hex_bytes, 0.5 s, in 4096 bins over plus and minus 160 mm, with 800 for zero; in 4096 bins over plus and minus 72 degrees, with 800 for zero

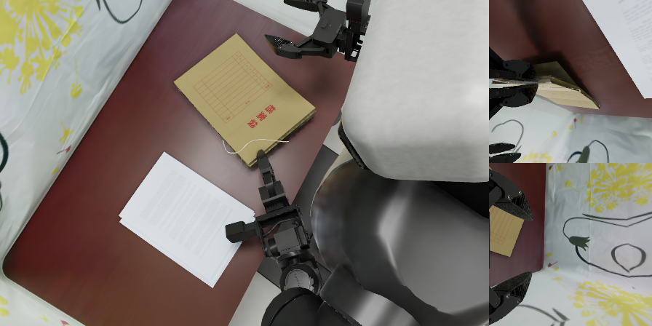R 61 687 456, -85 27 45, 46 -1 89, 92. L 44 854 178, -20 46 86, -31 -87 39, 3. Camera 920, 0 98 18, 100 0 0

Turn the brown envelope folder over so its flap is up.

7A276B6B185C81F70200088882F74977D79F85CFFF
